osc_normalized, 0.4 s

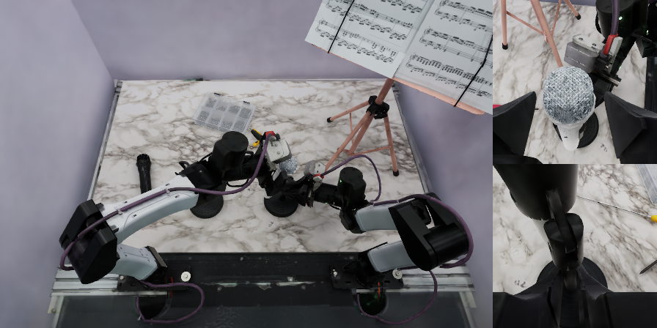R 235 -82 96, 33 93 -15, 94 -33 1, 16. L 227 -68 249, 26 -93 -24, -96 -25 -8, 77. Camera -169 47 963, 50 -1 -87, -1 -100 0

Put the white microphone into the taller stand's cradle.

[-0.001, -0.002, 0.001, 0.000, 0.000, 0.000, 1.00, -0.002, -0.002, 0.003, 0.000, 0.000, 0.000, 0.18]
